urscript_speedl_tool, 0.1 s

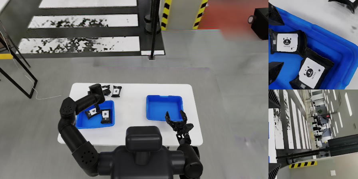R 282 1077 527, -18 0 98, 97 18 18, 104. L -336 1230 618, -19 98 0, 52 11 -85, 76. Camera 1334, 0 84 55, 100 0 0

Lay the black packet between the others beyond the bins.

speedl(in_tool([0.000, 0.000, 0.000, 0.00, 0.00, 0.00]), a=5) # right
rq_move(0) # right
speedl(in_tool([-0.023, -0.006, 0.173, 0.03, 0.00, -0.10]), a=5) # left
rq_move(70) # left
